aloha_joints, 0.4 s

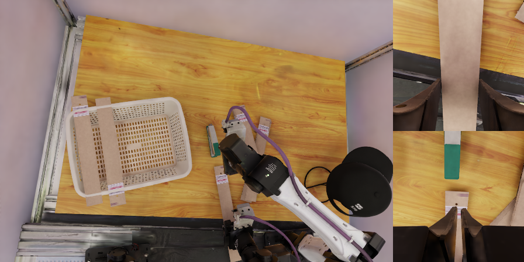R joints 43 111 91 -56 9 31, 299 -44 102, 29 5 -96, 19 -98 1, 4. L joints -87 119 86 -59 -29 -95, 73 -72 36, 47 6 -88, 14 -99 1, 43. Camera 302 198 827, 13 -19 -97, -2 -98 19
[-1.511, 2.073, 1.500, -1.033, -0.500, -1.654, 0.50, 0.747, 1.933, 1.594, -0.979, 0.156, 0.536, 0.05]

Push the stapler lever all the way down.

[-1.509, 2.073, 1.499, -1.051, -0.499, -1.658, 0.00, 0.755, 1.986, 1.627, -0.984, 0.130, 0.540, 0.05]
